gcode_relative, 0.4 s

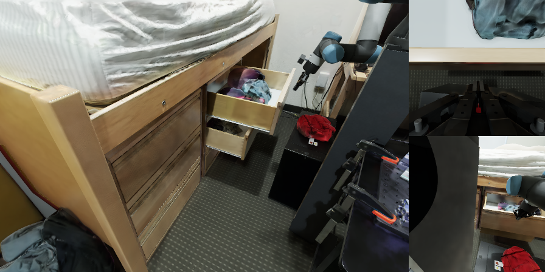R 353 -280 -461, 31 6 -95, 21 -98 1, 2. Camera 105 899 -18, 49 -63 -60, -78 -62 2

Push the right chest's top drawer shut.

G91 G1 X9.4 Y1.7 Z-19.6 A0.0 B-0.1 C0.0 S0.0
